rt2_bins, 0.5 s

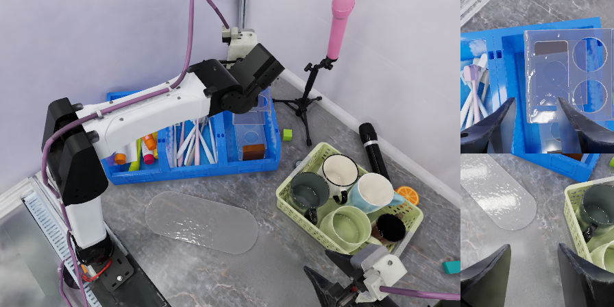R 305 -59 234, 16 94 -31, 99 -17 0, 45. L 479 322 198, 55 58 -60, 72 -69 1, 36. Camera 145 -3 767, 32 33 -89, 73 -69 0

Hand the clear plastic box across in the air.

0 129 145 122 121 135 156 146 129 128 128 128 128 128 147
